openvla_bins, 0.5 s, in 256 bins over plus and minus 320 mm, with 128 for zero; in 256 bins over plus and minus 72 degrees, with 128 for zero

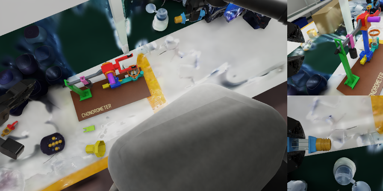R 194 -333 799, 2 19 98, -26 -95 19, 24. L -368 -35 622, 33 -60 73, -51 54 67, 26. Camera 873, 0 -20 -98

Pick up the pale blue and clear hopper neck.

128 128 128 128 128 128 0 124 132 135 126 122 130 74
